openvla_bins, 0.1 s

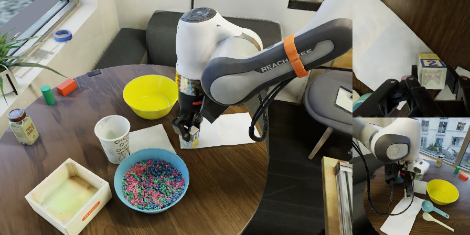R 42 42 811, 0 71 71, -66 53 -54, 42. Camera 651, 0 -71 -71

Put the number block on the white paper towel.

129 127 128 129 128 128 9
